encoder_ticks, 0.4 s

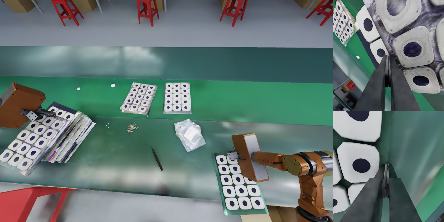R joints 140 -66 -78 -91 27 102 -93, 699 -439 18, 31 7 -95, 93 19 31, 0. L joints 13 72 -78 -79 -39 105 101, 805 360 160, 26 -26 -93, -66 65 -37, 0. Base. Camera 559 -167 626, 50 5 -86, 4 -100 -4
3638,1294,1163,1018,2353,3213,989,0,2201,2864,1161,1145,1599,3238,3200,0,0,0,2048

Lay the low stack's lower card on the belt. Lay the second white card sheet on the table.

3606,1292,1174,966,2362,3237,1002,0,2253,2847,1099,1020,1574,3234,3186,0,0,0,2045
